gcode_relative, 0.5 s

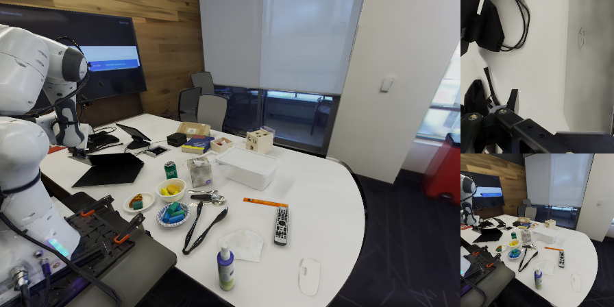R 595 -398 188, 32 -63 -71, -43 57 -70, 88. Camera -636 33 678, 47 -75 -47, -85 -52 -3

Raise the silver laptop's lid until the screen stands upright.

G91 G1 X29.8 Y-39.8 Z21.5
